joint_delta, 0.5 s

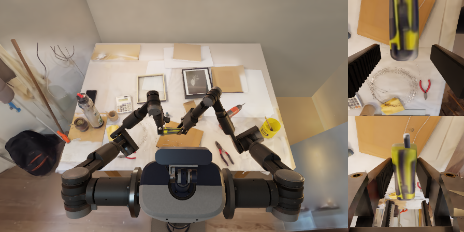R joints -45 95 61 -96 44 117 145, 412 5 180, 1 40 -91, -100 0 -1, 33. L joints -134 -103 142 -107 -43 132 9, 410 101 193, 0 -8 -100, -100 0 0, 68. Camera -165 15 1293, 52 2 -85, 1 -100 -1

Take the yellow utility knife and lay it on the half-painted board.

R526519493527505500515467 L503501504498502500499502
